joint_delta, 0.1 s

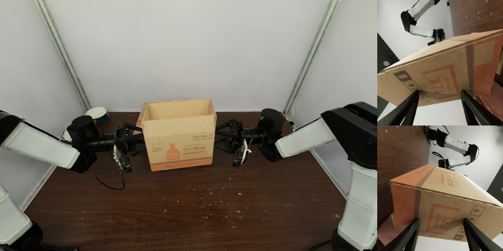R joints 23 112 49 61 -71 -103, 321 -95 171, -6 100 -1, -21 0 98, 75. L joints -19 99 33 67 62 105, 301 140 180, 16 -99 2, 27 3 -96, 74. Camera -113 -14 582, 77 2 -64, 2 -100 0

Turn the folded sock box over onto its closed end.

R523504504512503501501 L471507511468499503501
